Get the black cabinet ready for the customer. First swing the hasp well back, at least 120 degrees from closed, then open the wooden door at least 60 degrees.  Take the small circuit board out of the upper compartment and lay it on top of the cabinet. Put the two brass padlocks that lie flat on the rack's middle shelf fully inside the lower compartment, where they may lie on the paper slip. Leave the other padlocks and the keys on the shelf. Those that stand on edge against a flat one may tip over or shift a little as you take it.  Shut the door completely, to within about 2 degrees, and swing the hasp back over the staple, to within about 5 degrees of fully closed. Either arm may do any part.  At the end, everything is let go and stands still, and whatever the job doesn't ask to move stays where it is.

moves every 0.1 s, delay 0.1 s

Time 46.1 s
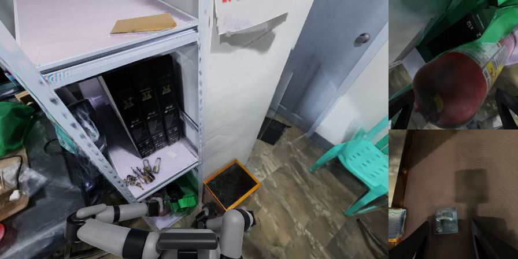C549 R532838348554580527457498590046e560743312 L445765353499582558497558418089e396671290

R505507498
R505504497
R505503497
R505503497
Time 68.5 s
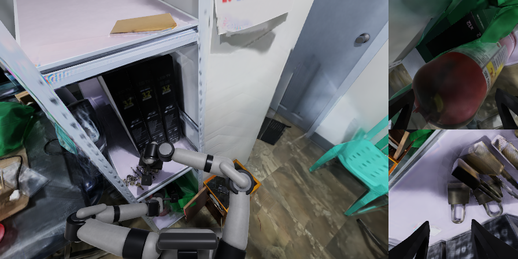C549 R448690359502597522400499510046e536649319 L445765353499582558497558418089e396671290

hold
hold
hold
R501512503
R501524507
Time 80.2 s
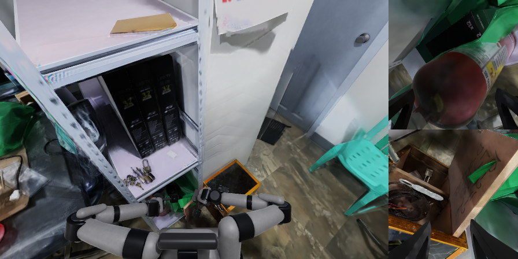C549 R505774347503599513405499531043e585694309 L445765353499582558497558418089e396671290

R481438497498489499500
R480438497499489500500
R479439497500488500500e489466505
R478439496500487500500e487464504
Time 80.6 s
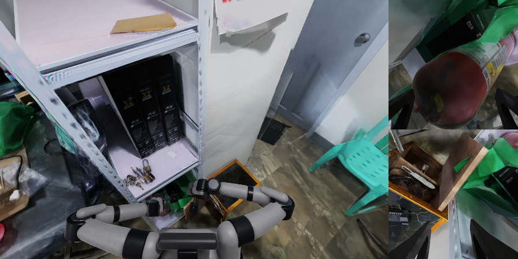C549 R498749346501599510401499517043e583683311 L445765353499582558497558418089e396671290

R478437499501487500500
R479438503503488501500
R477441498502488502500
R475442501503488502500
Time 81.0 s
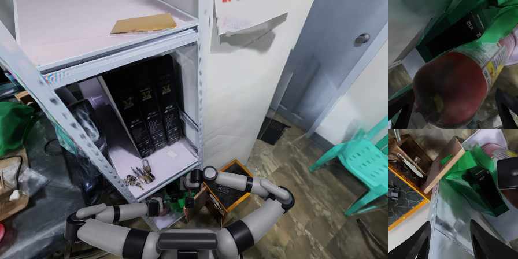C549 R489724345497599511400497500043e577672314 L445765353499582558497558418089e396671290

R473443503503487502500e477473507
R467446507504488502500e471474511
R462445511506489503500
R456453514505489503500
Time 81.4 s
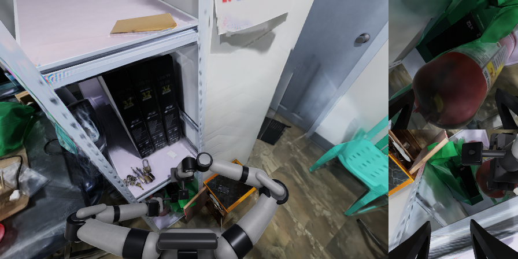C549 R477702349491598516401494484043e566664319 L445765353499582558497558418089e396671290

R452461516505490502500
R446471518505490501500e446485518
R442477519505490500500e440484513
R439491519506492498500
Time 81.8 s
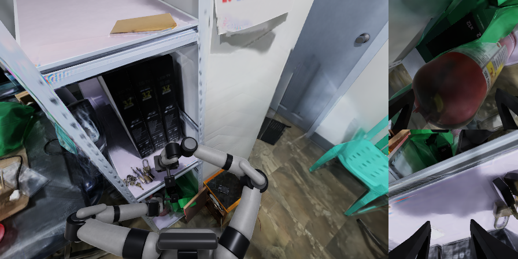C549 R458688359487597521404493473043e547662327 L445765353499582558497558418089e396671290

R437503516506492497500
R446508511504494496500
R457509508503495496500e450494495
R476504502503497498500e472492493
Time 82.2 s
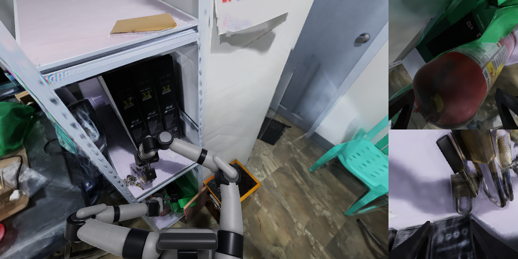C549 R437690366489596525406499465043e527661330 L445765353499582558497558418089e396671290

R490501498
R498499498
hold
hold
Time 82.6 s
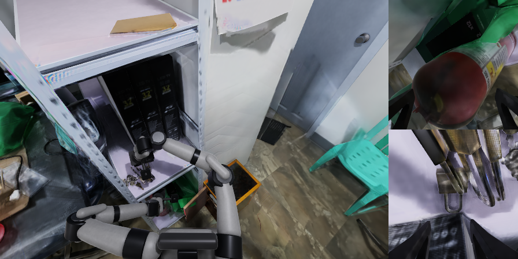C549 R435691366490596527406500465043e522660329 L445765353499582558497558418089e396671290

R496510503
R494521508500499500500
R493526509
R493527507e491500497
R495522506e494497496
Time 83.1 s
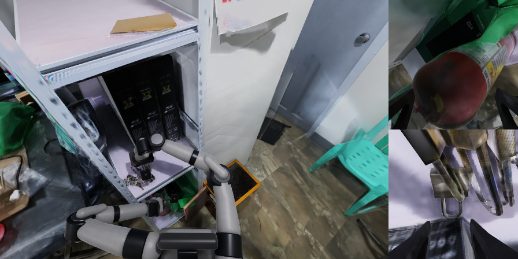C549 R433700369489596527407499464043e520661330 L445765353499582558497558418089e396671290

R498515505
R496504500500498501467
R498503499500499500467
R499501499500499500480
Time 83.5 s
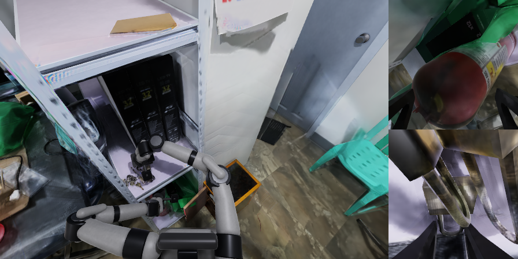C549 R433703371490596527407500464027e519661329 L445765353499582558497558418089e396671290

R499501499500499500484
R499501500500500500484
R499500500500500500484
R506500504
R513500508
R518500511
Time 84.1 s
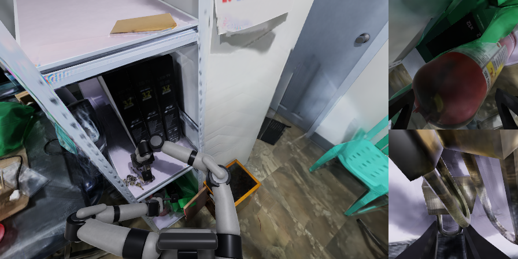C549 R434703371489596528407501463027e520660329 L445765353499582558497558418089e396671290

R522500514e510491494
R520500512e508489493
R522500513
R514499509
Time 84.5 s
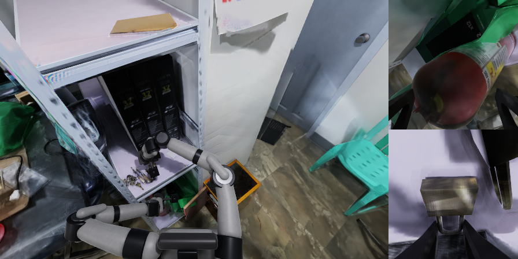C549 R441703375489595528407500462027e524659328 L445765353499582558497558418089e396671290

R507499506
R502500502
hold
hold
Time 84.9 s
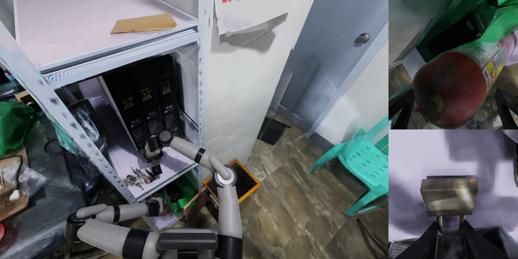C549 R442702377489595528407500463027e525658328 L445765353499582558497558418089e396671290

hold
R501500501500500500520
R501500500500500500520
R501500500500500500516
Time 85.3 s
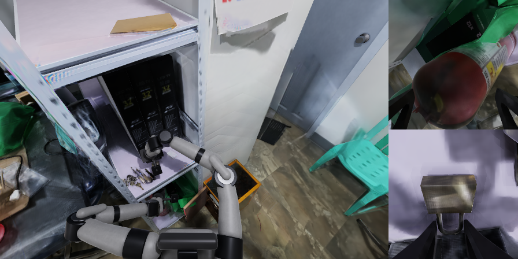C549 R443703377489595528407500463043e525658328 L445765353499582558497558418089e396671290

hold
hold
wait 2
R503495493500500500508
R506490485499500500508
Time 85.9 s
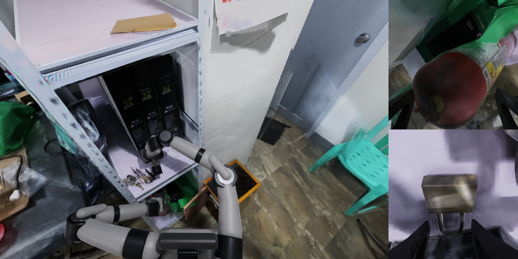C549 R443702376489595528407500463049e526658327 L445765353499582558497558418089e396671290

R508494479500500500505
R509497477
R507504484e510488489
R503507494e504493493
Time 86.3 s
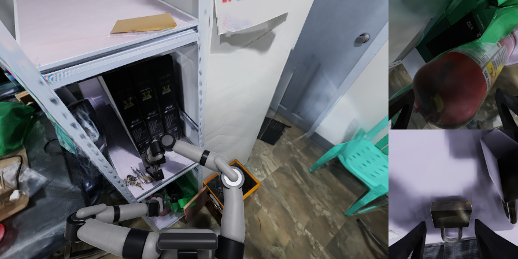C549 R446702368489596527407500462053e531655325 L445765353499582558497558418089e396671290

R501505498500501500460
R500500498500500500460
R499499499501500500471
R499499500501500500473
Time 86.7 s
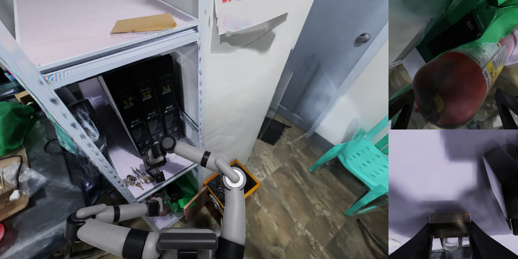C549 R447704368489596526407500463038e532654324 L445765353499582558497558418089e396671290

R499499499500500500473
R499499499500500500473
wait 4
R501486497
R502472493
R515466488503507498490
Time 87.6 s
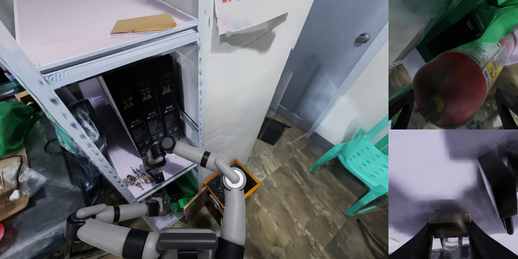C549 R446700365489596526407500463038e534651320 L445765353499582558497558418089e396671290

R529467486506514497490
R545479479510522494490
R554490474512528493490
R558502471513530493490
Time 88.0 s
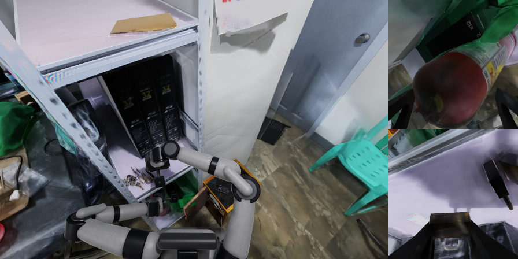C549 R461692357504593537401508491038e541641306 L445765353499582558497558418089e396671290

R557507471513530495490
R551525473509526496490
R544536477505522498490
R534549483500517501490
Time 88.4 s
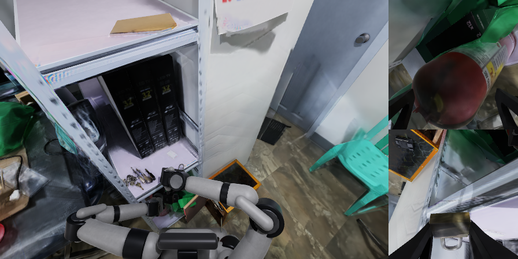C549 R482702346527587542406514531038e548635287 L445765353499582558497558418089e396671290

R527554488497514503490
R522558492495511504490
R519561493494508504490
R516564494493506504490e502514536
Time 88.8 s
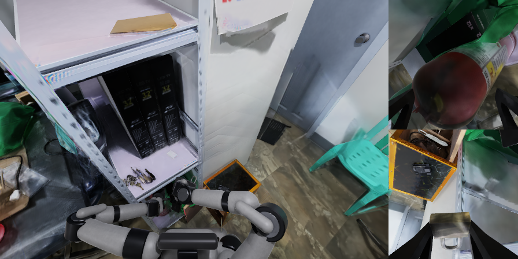C549 R494728343528590533413510548038e550638290 L445765353499582558497558418089e396671290

R515565494492505505490e502519542
R513566494491505506490
R513567494492505506490
R512566495493504506490
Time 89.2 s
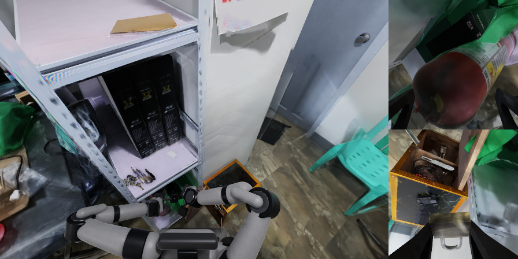C549 R499751341524595522415509553038e550645303 L445765353499582558497558418089e396671290

R513565497493504506490
R511566496494504506490
R511567495494504506490e511553540
R511567494495504506490e515559534
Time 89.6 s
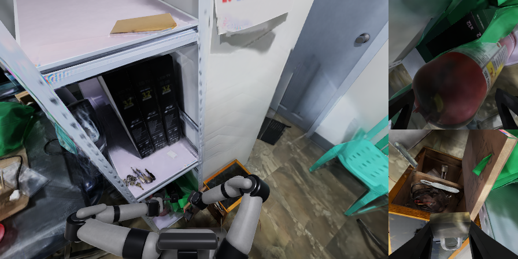C549 R505777341517597515418506557038e551661319 L445765353499582558497558418089e396671290

R511568493495505506490
R512568494496505505490
R509567495497505505490
R510568496498506505490e516567508
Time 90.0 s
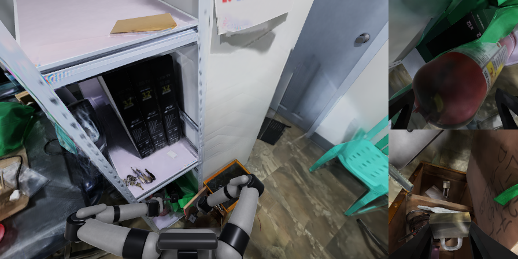C549 R511803341511599510423502563038e556684328 L445765353499582558497558418089e396671290

R510568496498506504490e517569501
R512569496498509502490
R511568500499509501490
R510566505501509500490
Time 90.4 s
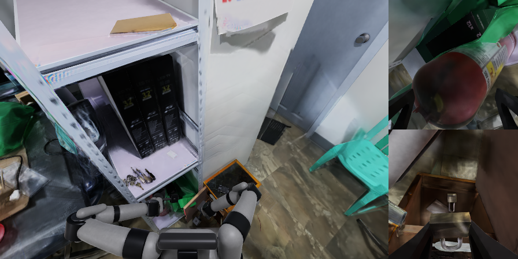C549 R519833344511599510431500573038e558711328 L445765353499582558497558418089e396671290

R508564507502508499490e493560487
R514561511505508494490e487559485
R522559512507509490490
R524553512511503484490
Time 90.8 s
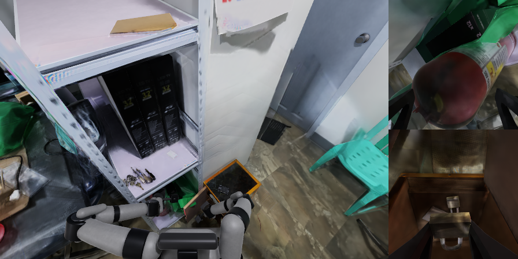C549 R526854351521596518439498579038e552730324 L445765353499582558497558418089e396671290

R522547513515497480490
R512535507513493482490
R506527496510492485490
R507519494506500491490
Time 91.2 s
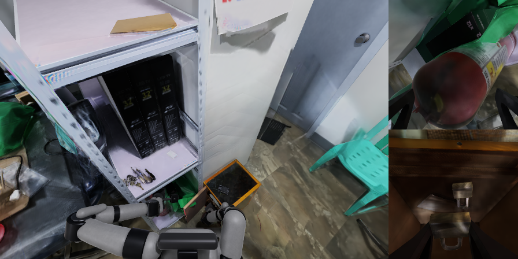C549 R537868358544582538434500575038e537747317 L445765353499582558497558418089e396671290

R507514495502509497490
R508512497500514500490
R510509503501515499490
R506512496499514500490
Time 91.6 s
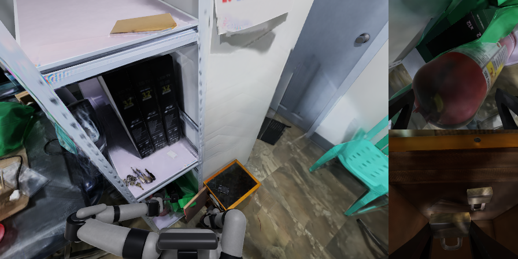C549 R542871360552578535446499584038e527753312 L445765353499582558497558418089e396671290

R506511494498511500490
R519511493499513498490e519520486
R520508493499509497490e514516486
R512509493499509499490
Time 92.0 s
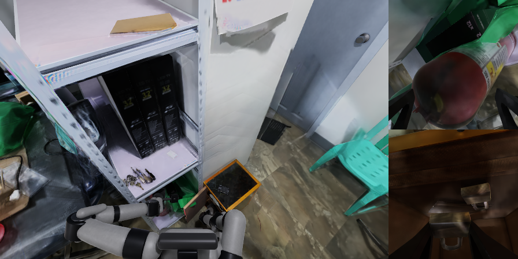C549 R547873361558577528459498591038e529758311 L445765353499582558497558418089e396671290

R503510491497507501490
R504510493498509500490
R501508493498507501490
R500505493499505500490
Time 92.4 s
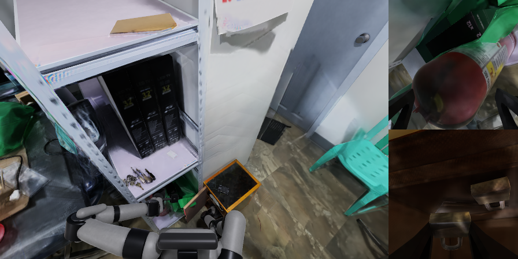C549 R550875361561577521469498595038e529763305 L445765353499582558497558418089e396671290

R495506491
R494504493
R496502497e503499501
R498502497
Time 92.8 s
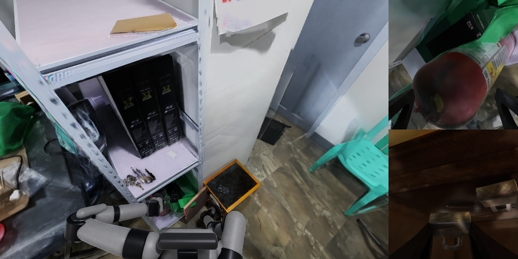C549 R548876359560578519470499595038e527764304 L445765353499582558497558418089e396671290

R500502496
R498501498
R498500499
hold
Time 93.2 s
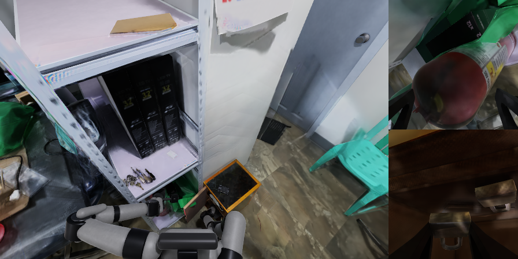C549 R547877358559578519470500595038e527764304 L445765353499582558497558418089e396671290

R502501498
R503499502
hold
R497500501e504499501
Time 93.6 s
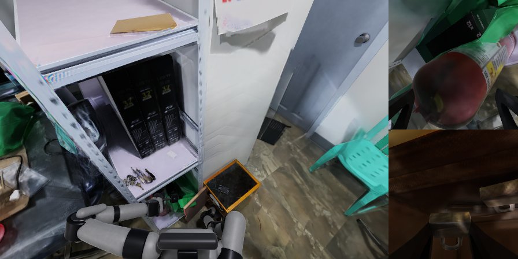C549 R549876359561577519470500596038e527764304 L445765353499582558497558418089e396671290

Re504499501
hold
R501501498
hold
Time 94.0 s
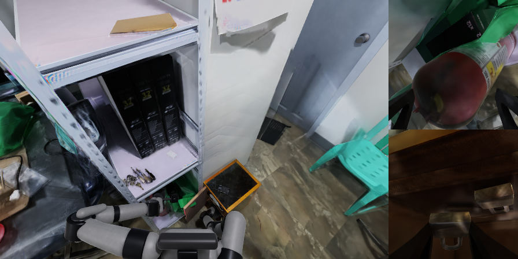C549 R548876359560578519470500595038e527764304 L445765353499582558497558418089e396671290

R501500499500500500514
R501500500500500500513
R500500500500500500512
hold
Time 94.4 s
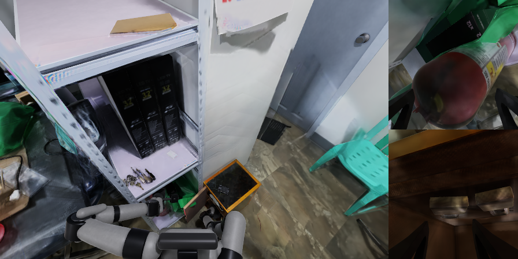C549 R548877358560578519470500595049e527764303 L445765353499582558497558418089e396671290

hold
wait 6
R490499504507498504500
R480498508514497507500
R484496507514496507500
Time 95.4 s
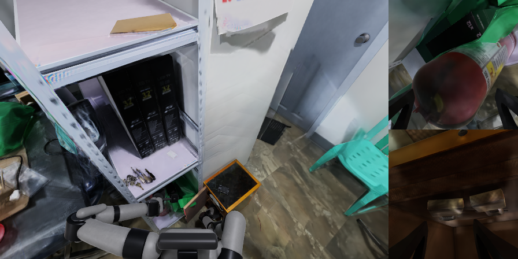C549 R541877360554580527468490594050e530765301 L445765353499582558497558418089e396671290

R489493505512496506500
R484481498504491504480
R483471489497488501480
R491459482491487501487
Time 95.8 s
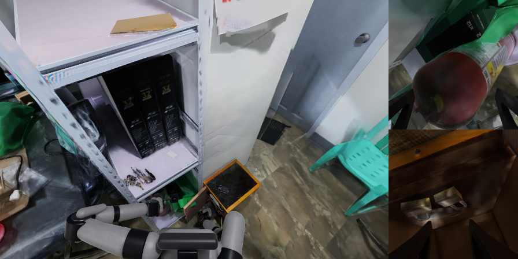C549 R530868362543581541457478588029e543764294 L445765353499582558497558418089e396671290

R498450483488487501500e571471498
R500442488487485501487e567461509
R498438495489484502488
R494438494490483503487
